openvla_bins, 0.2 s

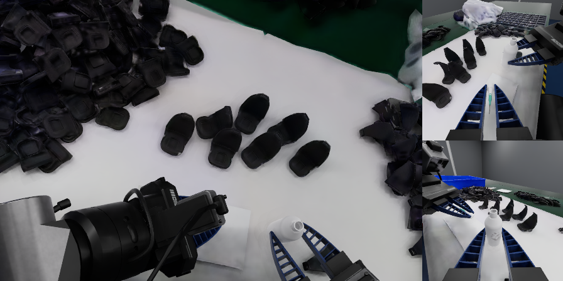R 108 135 699, -55 -76 35, 83 -45 32, 35. L 2 107 685, 66 -5 75, 34 91 -24, 16. Camera 707, 27 -33 -90

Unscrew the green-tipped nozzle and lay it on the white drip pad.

129 135 133 124 123 151 0 124 131 135 131 132 129 0
